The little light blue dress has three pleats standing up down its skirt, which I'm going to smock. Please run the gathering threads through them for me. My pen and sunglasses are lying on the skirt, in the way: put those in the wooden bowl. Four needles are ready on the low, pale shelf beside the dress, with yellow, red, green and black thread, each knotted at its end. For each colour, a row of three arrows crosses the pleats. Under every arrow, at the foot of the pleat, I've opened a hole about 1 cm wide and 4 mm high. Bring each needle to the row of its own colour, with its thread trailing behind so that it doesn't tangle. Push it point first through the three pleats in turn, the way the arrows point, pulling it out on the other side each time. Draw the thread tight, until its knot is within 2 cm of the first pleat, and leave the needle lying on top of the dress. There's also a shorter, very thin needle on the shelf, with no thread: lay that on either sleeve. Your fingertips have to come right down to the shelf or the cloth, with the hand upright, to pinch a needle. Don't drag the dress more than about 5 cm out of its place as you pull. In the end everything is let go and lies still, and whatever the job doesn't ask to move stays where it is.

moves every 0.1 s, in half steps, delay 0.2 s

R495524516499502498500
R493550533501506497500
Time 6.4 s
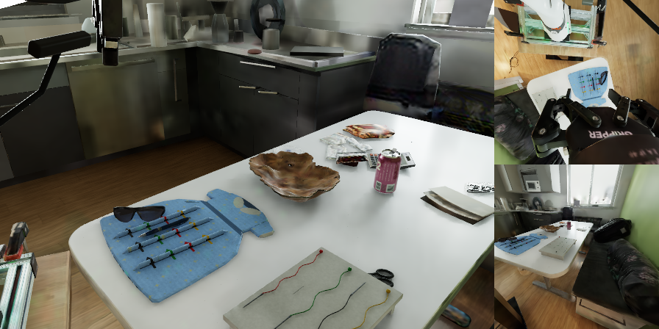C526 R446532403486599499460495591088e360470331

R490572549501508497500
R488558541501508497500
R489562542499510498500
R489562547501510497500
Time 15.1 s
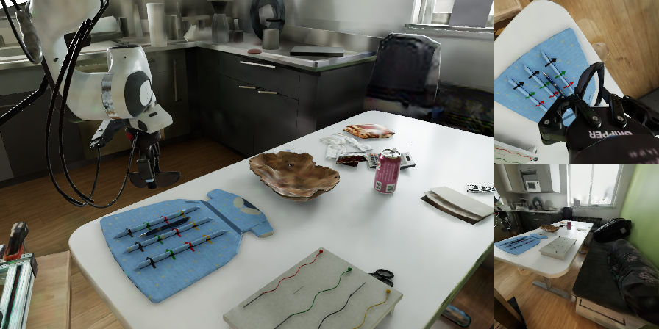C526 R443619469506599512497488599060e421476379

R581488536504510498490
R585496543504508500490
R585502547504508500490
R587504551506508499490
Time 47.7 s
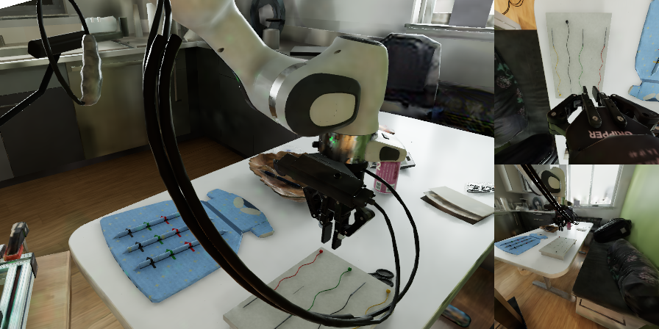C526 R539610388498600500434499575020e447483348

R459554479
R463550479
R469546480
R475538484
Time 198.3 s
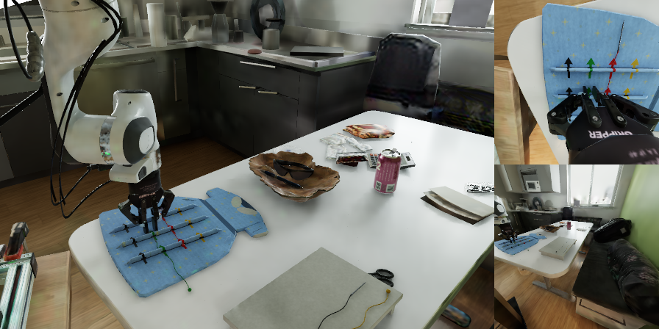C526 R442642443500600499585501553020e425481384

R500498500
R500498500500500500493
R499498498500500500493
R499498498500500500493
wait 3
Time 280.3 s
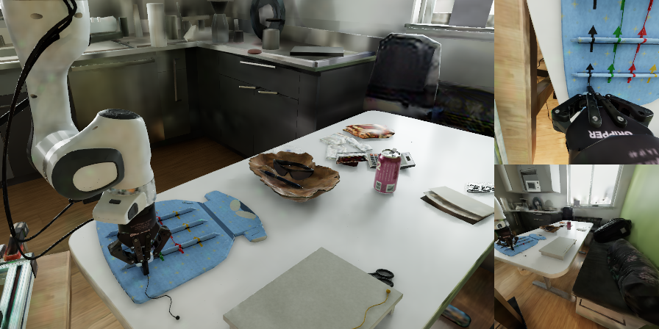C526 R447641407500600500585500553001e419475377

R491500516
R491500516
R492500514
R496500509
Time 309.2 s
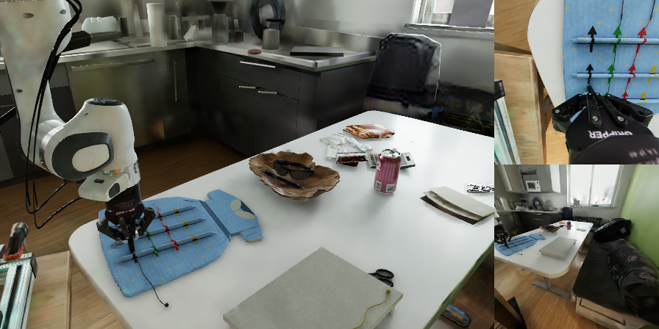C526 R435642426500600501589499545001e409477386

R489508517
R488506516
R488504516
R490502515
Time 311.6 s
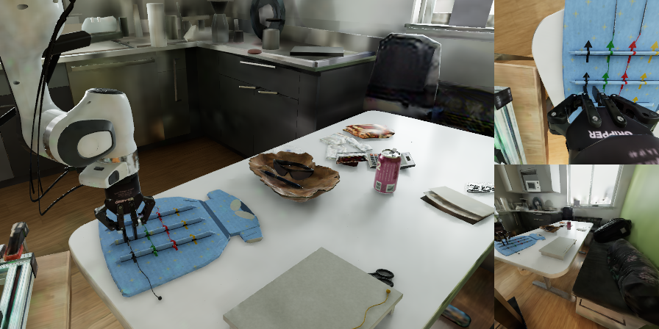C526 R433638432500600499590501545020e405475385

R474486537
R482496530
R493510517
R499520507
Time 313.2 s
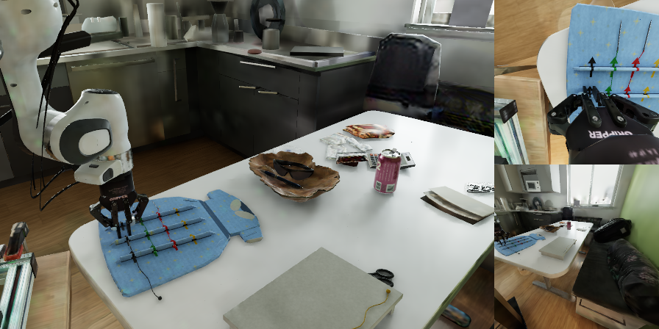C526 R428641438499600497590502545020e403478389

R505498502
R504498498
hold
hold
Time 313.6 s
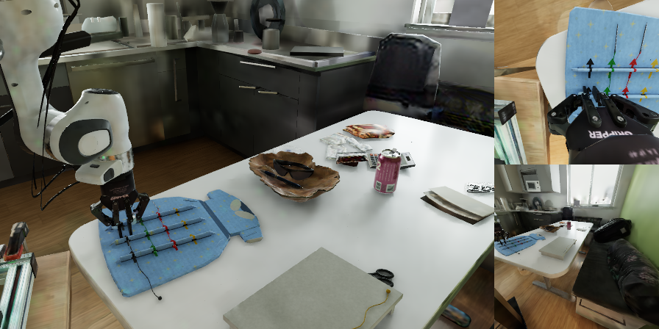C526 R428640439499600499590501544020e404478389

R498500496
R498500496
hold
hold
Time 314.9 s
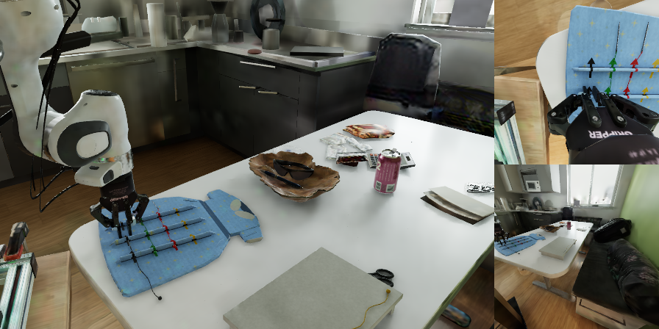C526 R428641438499600500589501545020e404478390

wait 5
R501504502
R501504502
R501504502
R501504502
hold
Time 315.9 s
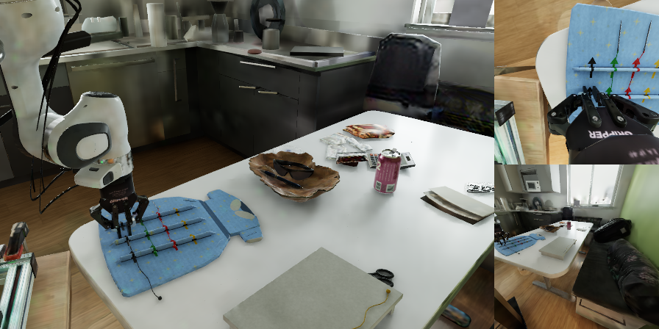C526 R428642438499600500589501545020e404478390

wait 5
R501502502
R501500502
R501500502499500498493
R501500502499500498493
R501500502499500498495
hold
hold
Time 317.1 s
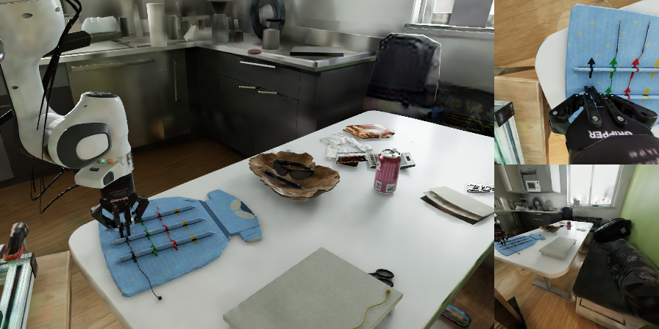C526 R428642438500600500589500545013e404478390

hold
hold
hold
hold
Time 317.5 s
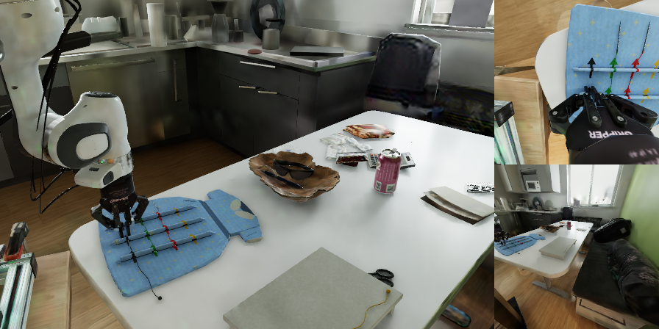C526 R428642438500600500589500545014e404478390

hold
R500500500500502500494
R500500500500502500494
R500500500500502500495
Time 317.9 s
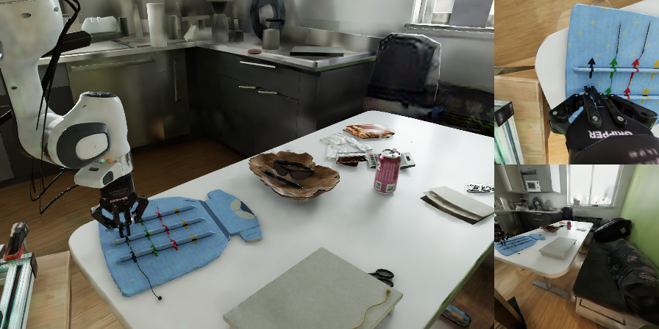C526 R428642438500600500589500545013e404478391

hold
hold
hold
hold
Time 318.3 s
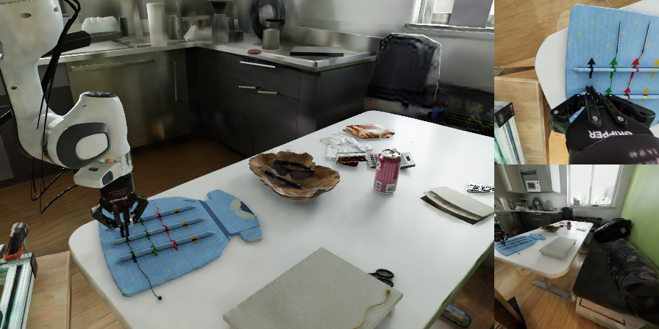C526 R428642438500600500590500545008e404478391

hold
hold
hold
R502500499500498500493
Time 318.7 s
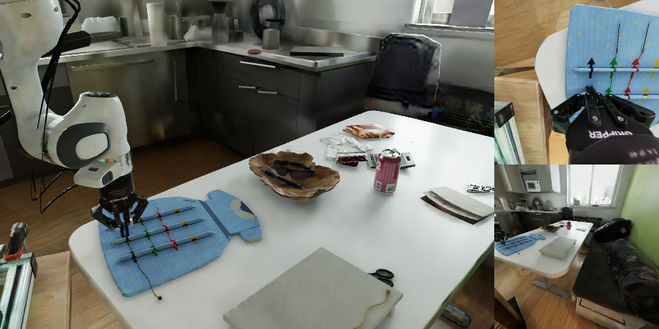C526 R428642438500600500590500544008e404478391

R502500499500498500493
R502500499500500500494
hold
hold
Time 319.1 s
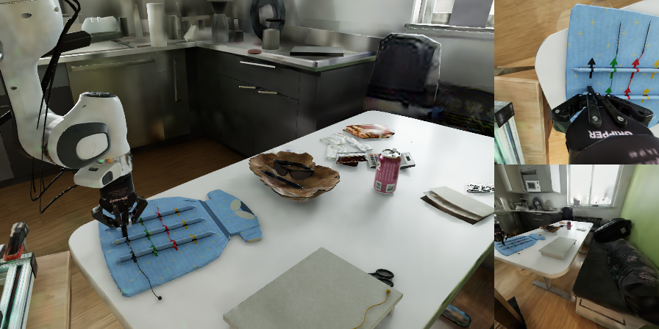C526 R428642438500600500589500545001e404478391

hold
hold
hold
hold
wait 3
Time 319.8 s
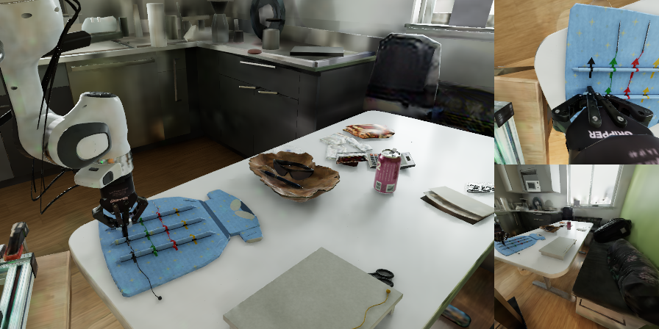C526 R428642438500600500590500545001e404478391

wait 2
R497496499
R497490499
R499488498
R501486497501498502499
R507486492501496502499
R513486486501492502499
R516486480501490502499
R517486477501488502499
R517486473500488500499
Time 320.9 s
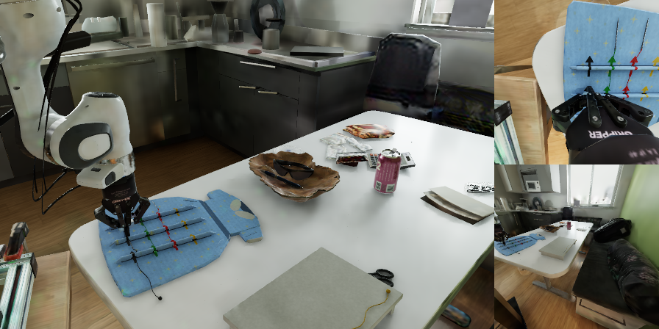C526 R430642437500600500589500545001e405478390

R518486470500486500499
R519486467500486500499
R522486465500486500499
R518486470501490502499
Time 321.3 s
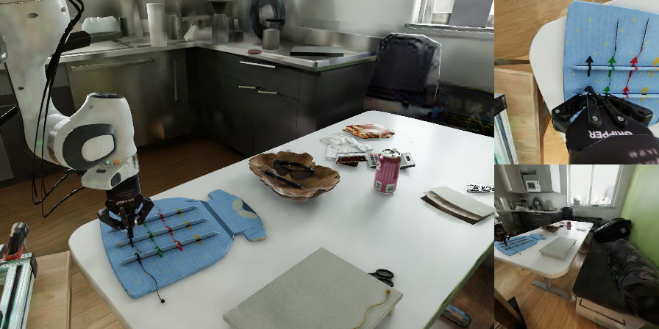C526 R432642436500600499587500549001e406478390

R516486471501490502499
R512486473501490502499
R509486475500490500499
R505488479502492499499
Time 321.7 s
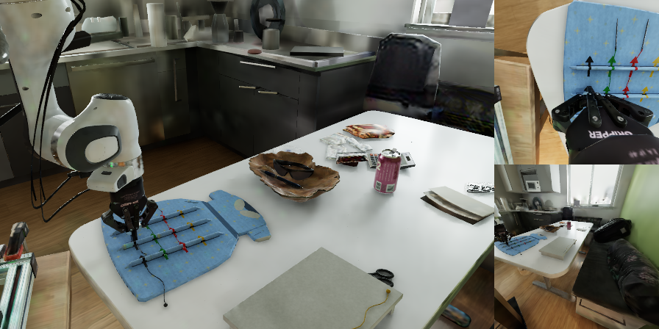C526 R435642433500600499586501552001e408478389

R500490484502494499500
R499492485
R497494486
R498496488
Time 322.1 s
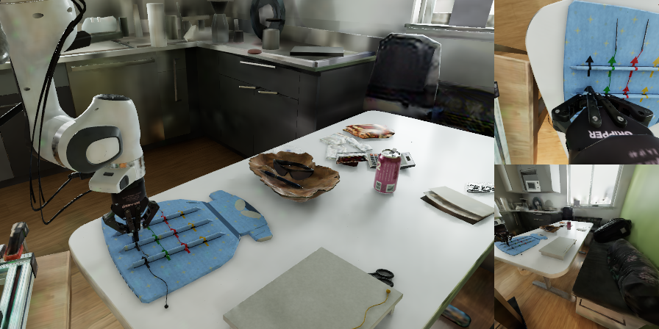C526 R436642433500600499585501553001e409478388

R498500488
R498500488
R498500488
R498500488
R498500488
R498500488
R498500488
R498500488
R498500488
R496502493500500500500
R497504499
R496506502
R493506504
R489506508
R484506513
R480506518
R476506522
R473506526
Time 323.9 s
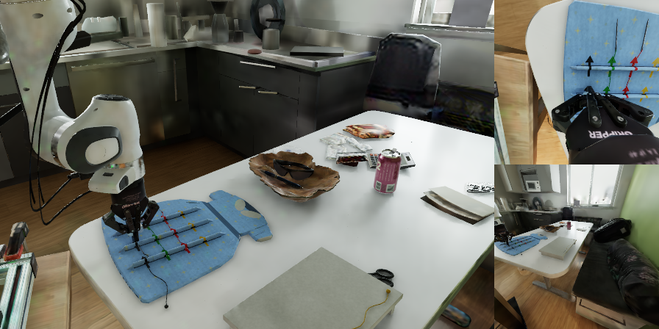C526 R436642433500600500585500553001e409478388

R474506528
R475506530
R477506529
R479506528
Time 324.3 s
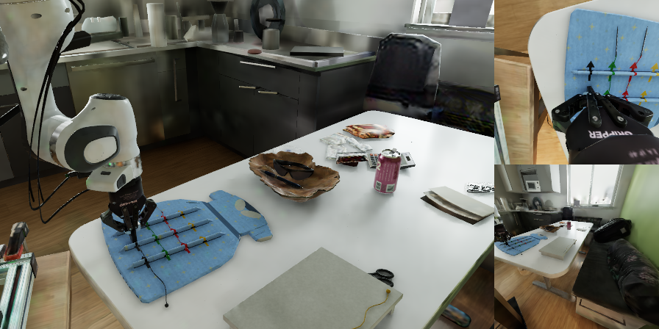C526 R434642435500600500584500554001e408478389

R478506526
R482506521
R482504521
R482502521
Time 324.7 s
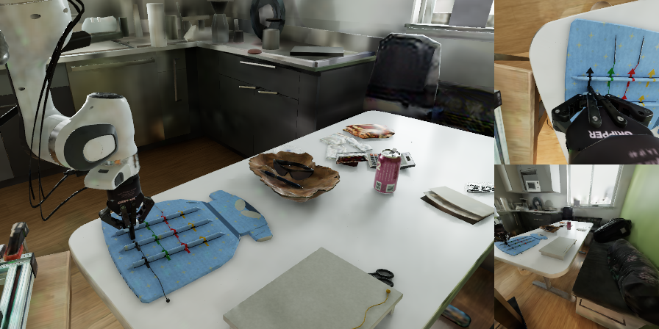C526 R432642438501600501584499554001e407479390

R483502519
R485502515
R488502511
R490502507
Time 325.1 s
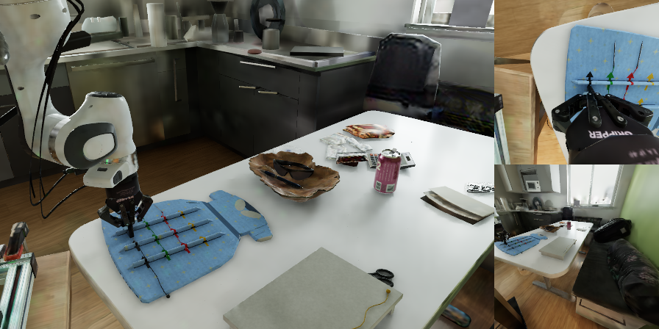C526 R431642439501600501584499554001e406479391

R490502507
R492502507
R494502506
R496502502
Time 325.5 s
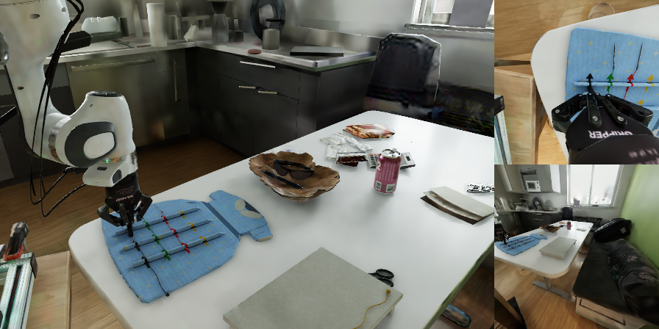C526 R430642440500600500585500553001e405479391

R496502502
R496502502
R496502502
R498498501500502500514
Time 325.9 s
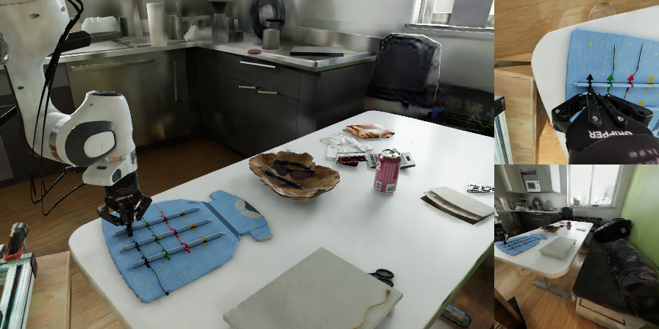C526 R430642440500600500585500553001e405479391

R499494498501502502505
R500490496501502502507
R500486491
R504478486501502502514
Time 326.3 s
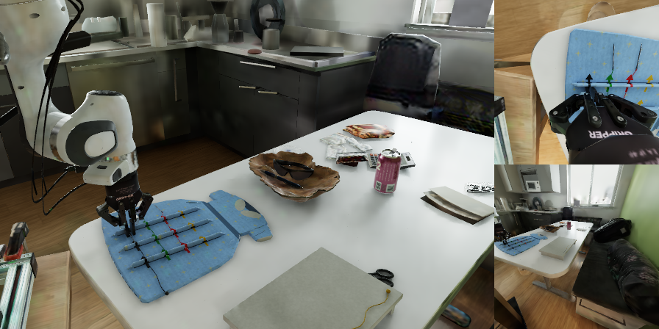C526 R430642441500600499585500553009e405479391

R507470480501502502510
R513470470501502502508
R517468464
R517468461
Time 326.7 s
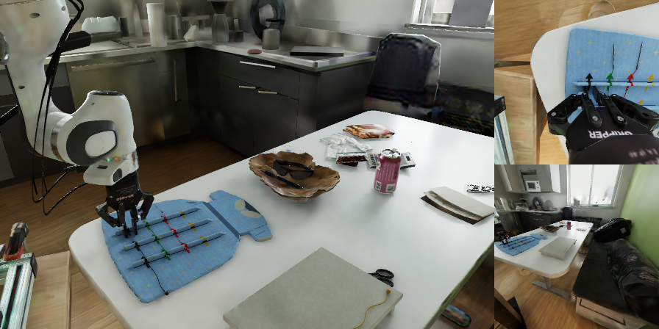C526 R431642440500600499585501552021e405479391

R513470466
R512472468
R512476471
R510480472504496500500
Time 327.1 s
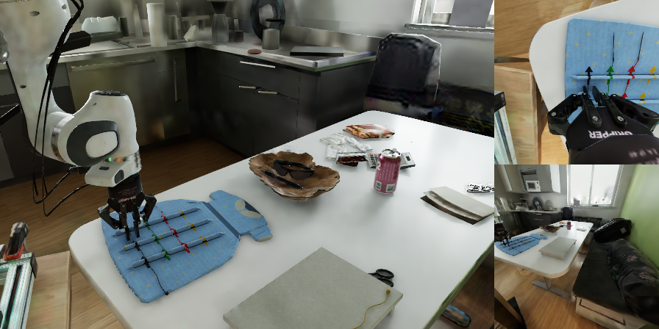C526 R433641437500600498586501550020e406478390

R508486477504496500500
R505490484504494500500
R505490488506494499500
R505490493506496499500
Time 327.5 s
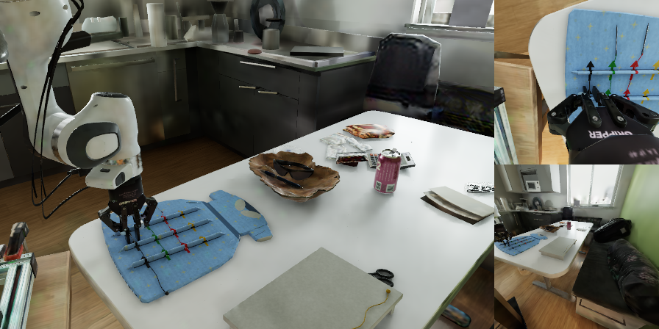C526 R434642434500600497586502550020e407478389

R505490493506496499500
R505490493506496499500
R505490493506496499500
R503490494506496499500
R503490494
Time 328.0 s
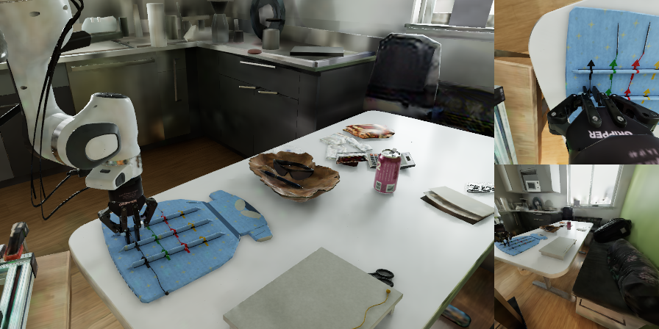C526 R434642434500600497586502551020e407478389

R500488496
R499488498
R497490499
R498490501
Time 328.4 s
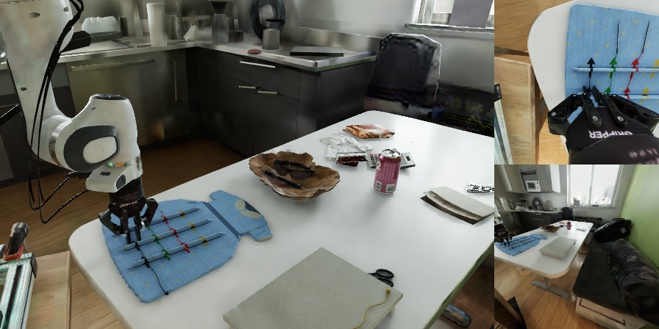C526 R434642433500600499585500552020e407478388

R498494501
hold
hold
hold
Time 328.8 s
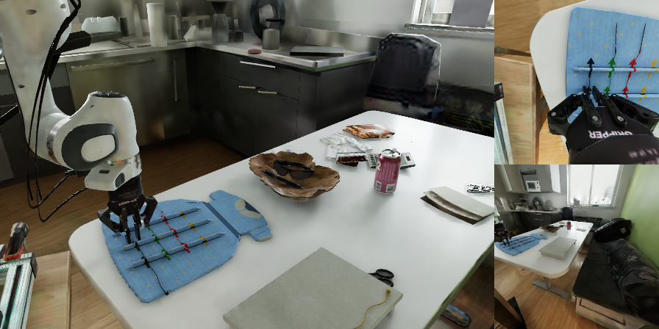C526 R434640433500600500585500552020e407477387

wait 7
R498508501
R499514503
R499514503
R501514502
R502512504
R505510504
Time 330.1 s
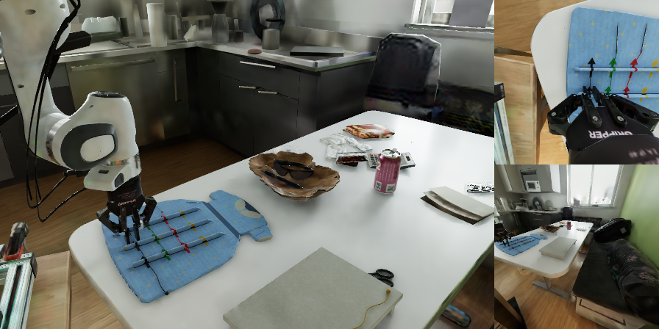C526 R434640433500600500585500552020e407477387

R504510507
R504510507
R504508507
R506508506
R505504504
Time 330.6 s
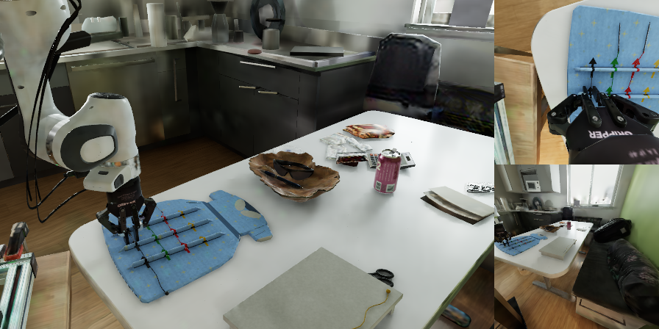C526 R433641432500600499585501552020e407477388

R505502504
hold
hold
hold
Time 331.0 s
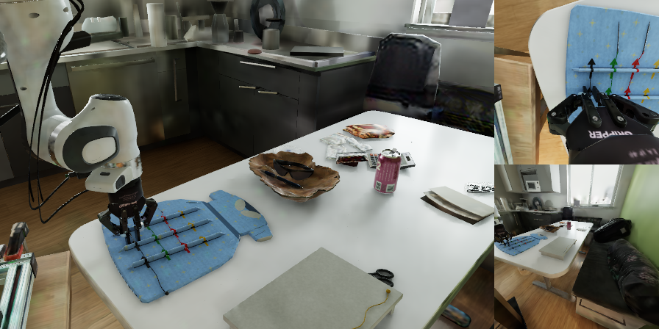C526 R434642433500600499585500552020e408478389

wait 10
R499500498500500500493
R499500498500500500493
R499500498500500500495
hold
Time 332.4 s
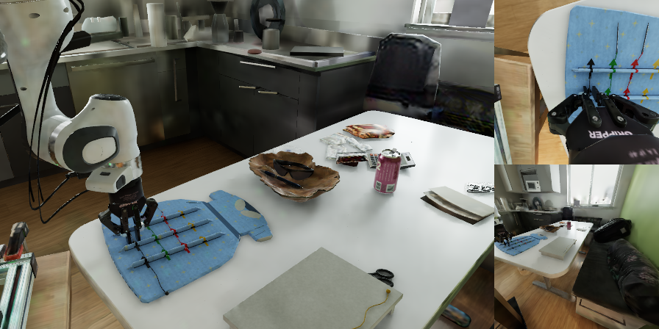C526 R434642433500600500585500552016e408478389

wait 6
R499500498500500500494
R499500498500500500494
R501500497500500500495
hold
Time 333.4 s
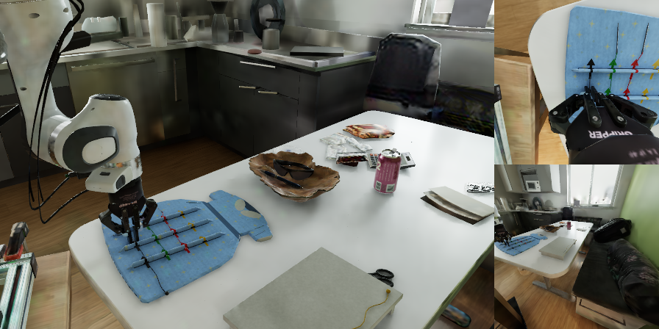C526 R434642433500600500585500552010e408478389

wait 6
R500500500500500500493
R500500500500500500493
R500500500500500500494
hold
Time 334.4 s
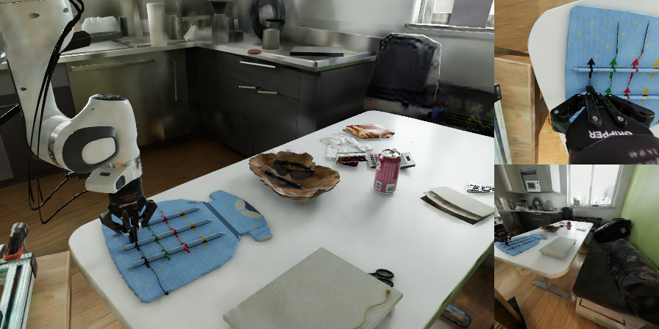C526 R434642433500600500585500552004e408478389

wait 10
R498502501
R497506499
R496506502
R496508505
R492508511
R488508516
R486508521
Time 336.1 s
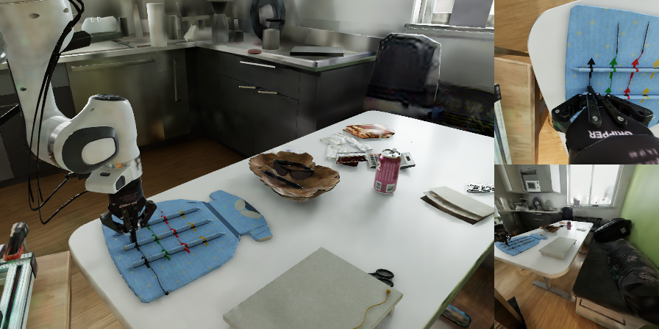C526 R434642433500600500585500552001e408478389

R482508526
R481508528
R480508531
R480508529
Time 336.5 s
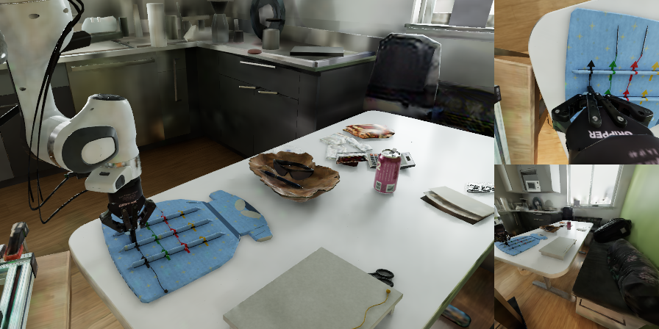C526 R434642434500600501585499553001e408478389

R480508529
R483508523496504502499
R482506521496504502499
R484504520495506503499
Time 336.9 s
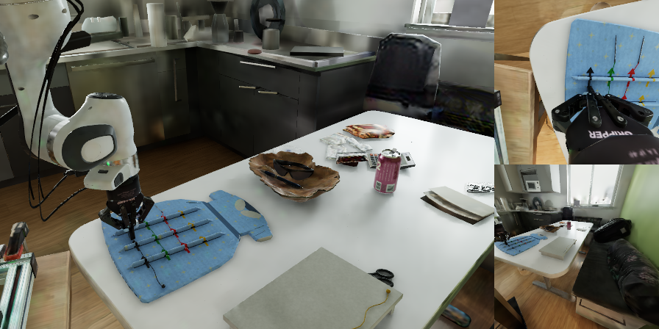C526 R432642438501600502584499554001e407479390

R483504519495506503499
R485504515495506503499
R488504511496504502499
R490504507496504500499
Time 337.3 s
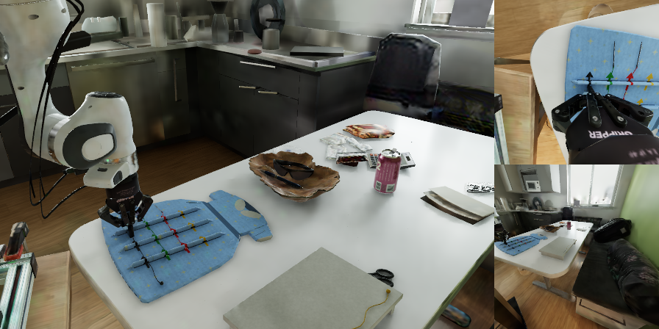C526 R431642440500600502584499554001e406479391

R491504505496504500499
R491504505496504500499
R491504505496504502499
R493504504
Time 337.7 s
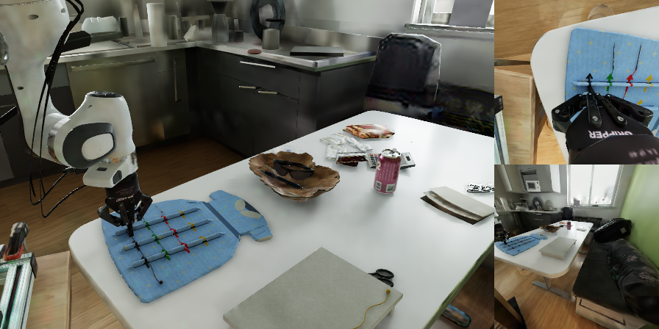C526 R430642440500600501584499554001e406479391

R496504502
R496504502
R496504502
R496504502
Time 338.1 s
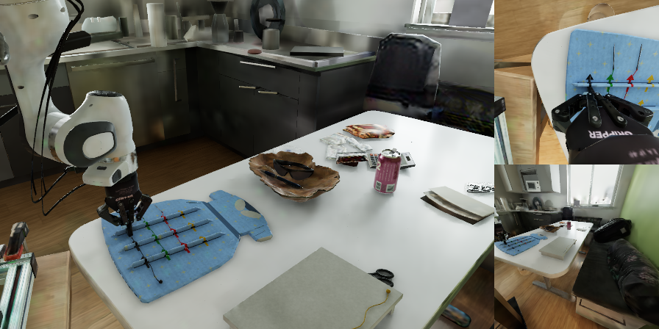C526 R430642440500600500585500552001e405479391

R496504502
R498500501500500500514
R499496498
R500492496498500501507
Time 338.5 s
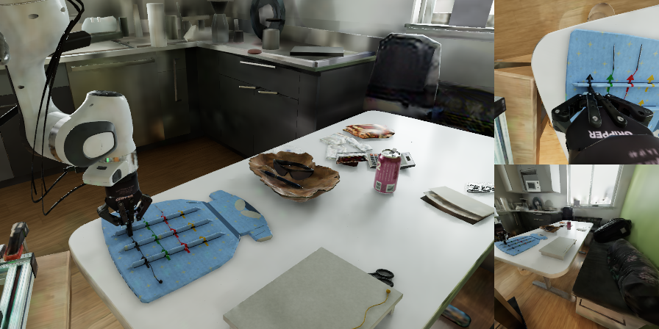C526 R430642440500600500585500552002e405479391

R500488491
R502472487500500500505
R504458486500500500511
R501446493500500500508
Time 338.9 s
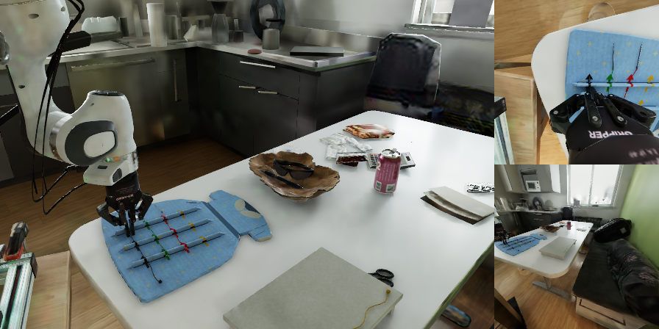C526 R430642441500600500585501552011e405479391

R496436497
R479444520
R469456535
R468468538
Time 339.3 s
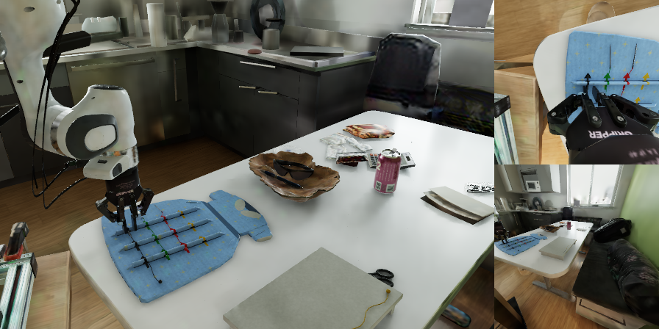C526 R430638441499600499586501551020e403477389

R478482535
R486492528
R497506515
R504516507
